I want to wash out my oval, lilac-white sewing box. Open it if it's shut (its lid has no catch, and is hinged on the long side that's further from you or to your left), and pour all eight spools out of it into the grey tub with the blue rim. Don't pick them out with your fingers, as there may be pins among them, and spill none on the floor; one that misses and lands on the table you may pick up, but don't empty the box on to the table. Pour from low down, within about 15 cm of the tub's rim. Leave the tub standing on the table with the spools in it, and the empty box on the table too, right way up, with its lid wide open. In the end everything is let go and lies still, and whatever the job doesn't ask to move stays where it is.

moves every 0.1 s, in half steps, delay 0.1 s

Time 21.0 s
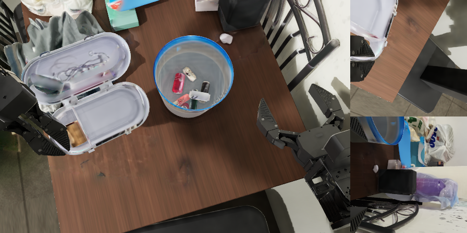C573 R560657319473527592596500528108e599632173 L452646282534589469433500426006e393569235

L516428597532516520495
L526434598534516518495
L536456581531518514495
L546472566527518509495
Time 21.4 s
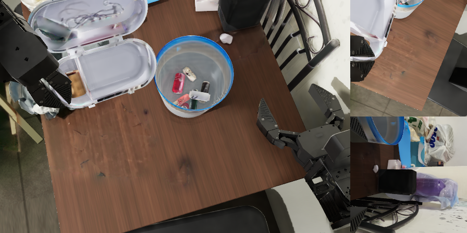C573 R560657319473527592596500528108e599632173 L455632301517598486424504435006e402559244

L540484549519516508495
L547488544519516508495
L555494547521518507495
L552498539517516506495
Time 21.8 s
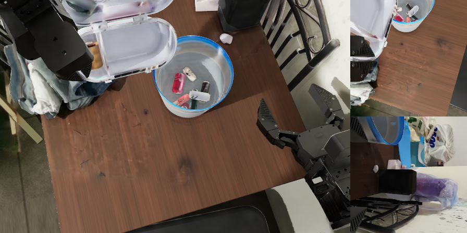C573 R560657319473527592596500528108e599632173 L465628314508600503416508447006e410554251

L552502537517516506495
L559504542519518506495
L560504536520518504495
L558506535520518504495
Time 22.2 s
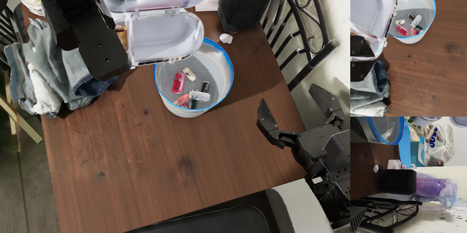C573 R560657319473527592596500528108e599632173 L475629320505599513410510458006e417551256

L562510536520520504495
L557508529518518504495
L547506526518516502495
L543506524518516502495
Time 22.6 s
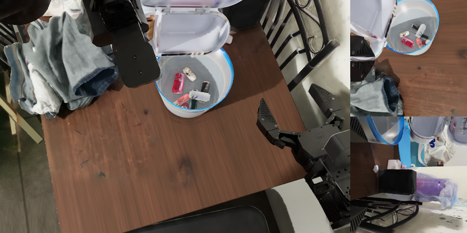C573 R560657319473527592596500528108e599632173 L487631328504596528404511473006e424550261

L540506517514516502495
L531504514512512501495
L525504513512510500495
L523504511510510499495
